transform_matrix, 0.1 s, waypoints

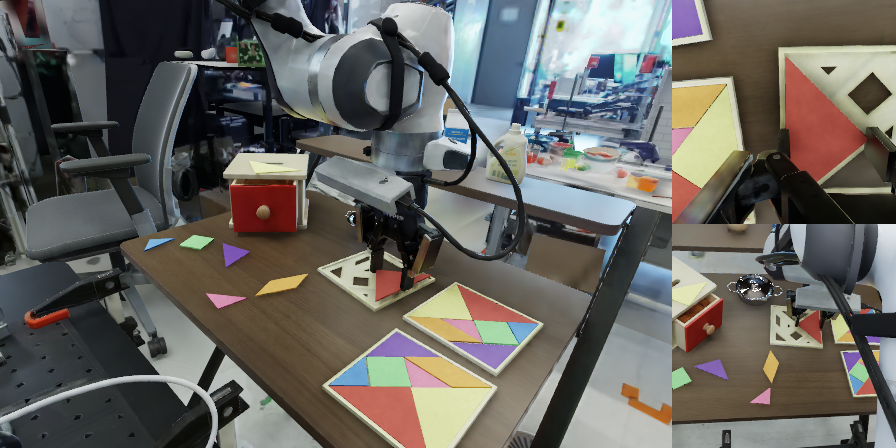R 658 -64 18, 0 0 -100, 9 100 0, 59. Camera 249 -348 318, 65 64 -41, 71 -70 4
matrix: -0.996 0.091 -0.005 0.658 0.091 0.996 -0.004 -0.064 0.004 -0.004 -1.000 0.018; gripper: 0.059

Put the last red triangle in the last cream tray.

matrix: -0.995 0.095 -0.006 0.658 0.095 0.995 -0.003 -0.064 0.006 -0.003 -1.000 0.016; gripper: 0.019
